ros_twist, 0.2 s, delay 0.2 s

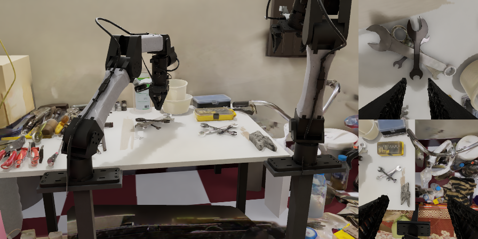R 272 -356 310, 44 2 -90, -2 -100 -3, 94. L 449 68 80, 11 3 -99, 97 -23 10, 37. Camera -845 166 456, 94 -13 -32, -14 -99 0

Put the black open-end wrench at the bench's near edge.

right_twist: {linear: {x: 0.000, y: 0.000, z: 0.000}, angular: {x: 0.00, y: 0.00, z: 0.00}}
right_gripper: {position: 0.094}
left_twist: {linear: {x: 0.009, y: 0.015, z: -0.035}, angular: {x: 0.03, y: 0.02, z: -0.03}}
left_gripper: {position: 0.037}
